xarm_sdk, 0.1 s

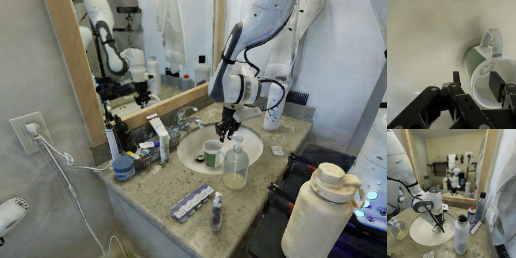R 494 -115 -5, 8 4 -100, 32 95 6, 42. Camera 127 584 497, 54 -68 -50, -79 -62 -1
arm.set_servo_cartesian([493.6, -114.7, -4.6, 176.5, 3.8, 161.1])
arm.set_gripper_position(408)

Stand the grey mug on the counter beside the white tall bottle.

arm.set_servo_cartesian([514.8, -118.2, -4.4, 176.0, 4.7, 159.6])
arm.set_gripper_position(413)
